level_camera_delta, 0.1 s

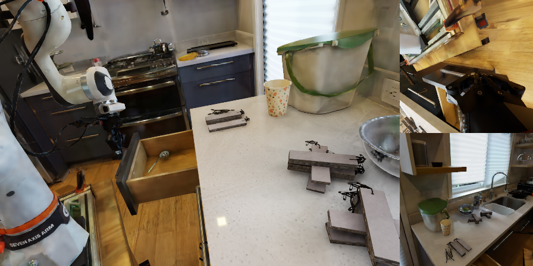R -393 448 694, 9 91 -41, -7 42 91, 0. Camera 369, -8 49 87, 99 17 0

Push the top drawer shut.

R553500505506500496499
